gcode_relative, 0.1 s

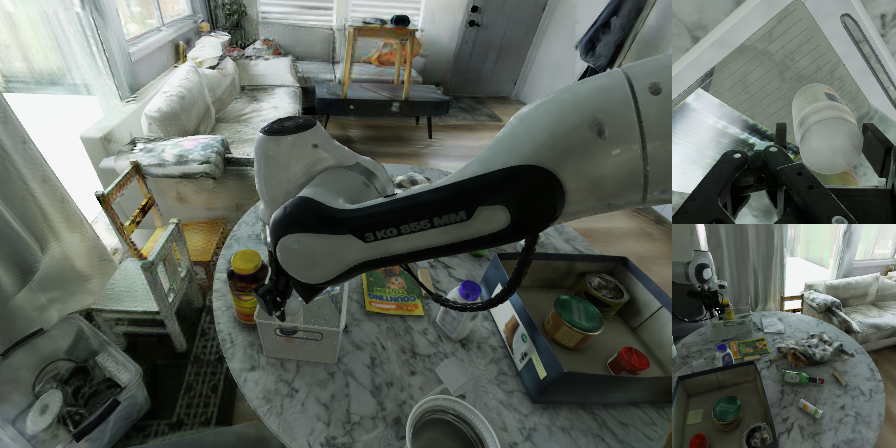R 694 285 100, 0 1 -100, -18 98 1, 59. Camera 366 465 595, 61 -49 -63, -60 -80 5

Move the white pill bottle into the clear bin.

G91 G1 X-0.1 Y0.0 Z3.1 A0.0 B0.0 C0.0 S58.9
